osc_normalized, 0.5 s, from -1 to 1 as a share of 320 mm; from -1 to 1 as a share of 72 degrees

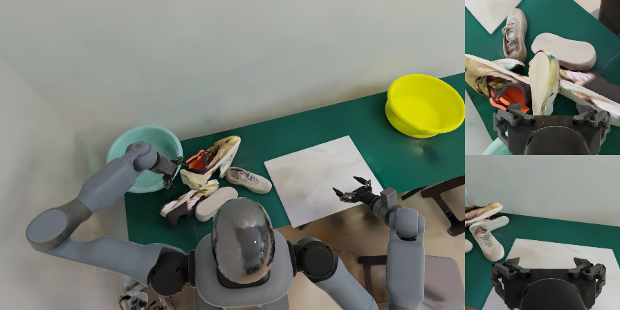R 295 -455 269, 75 30 -59, 38 -93 0, 103. L 417 221 198, 10 -30 -95, -84 48 -24, 103. Camera -89 23 1331, 46 -3 -89, -9 -100 -2

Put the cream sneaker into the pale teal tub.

[0.000, 0.000, 0.000, 0.000, 0.000, 0.000, -1.00, 0.022, -0.092, -0.013, 0.118, 0.027, -0.188, -1.00]
